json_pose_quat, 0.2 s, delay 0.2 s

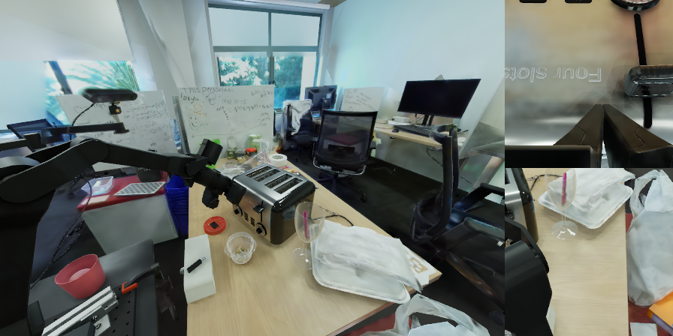R 504 206 177, 71 13 -69, -18 98 0, 0. Camera 297 -275 523, 45 78 -44, 86 -51 -4
{"arm": {"position": [0.504, 0.206, 0.177], "rotation": [0.390, -0.084, 0.916, 0.037], "gripper": 0.000}}

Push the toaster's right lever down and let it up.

{"arm": {"position": [0.509, 0.182, 0.180], "rotation": [0.392, -0.075, 0.916, 0.033]}}
